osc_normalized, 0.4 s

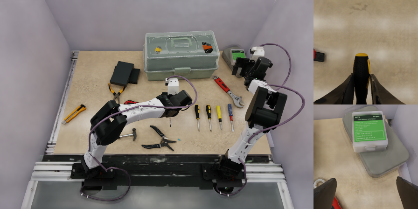R 534 -474 136, 92 -9 -38, -9 -100 0, 92. L 323 -57 96, 74 1 -67, 5 -100 3, 26. Camera -159 14 975, 48 -1 -88, 0 -100 1

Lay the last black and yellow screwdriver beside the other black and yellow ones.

[0.000, 0.000, 0.000, 0.000, 0.000, 0.000, -1.00, 0.052, -0.277, 0.003, 0.004, -0.001, -0.027, 1.00]
